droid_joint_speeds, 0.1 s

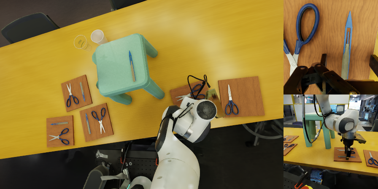R joints -38 26 5 -126 -4 153 -139, 466 -300 24, 1 -1 -100, -95 -31 -1, 71. Camera 452 -196 965, 11 22 -97, 3 -98 -22

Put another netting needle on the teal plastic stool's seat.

[-0.01, 0.00, 0.01, 0.00, -0.01, 0.00, 0.01, 0.15]
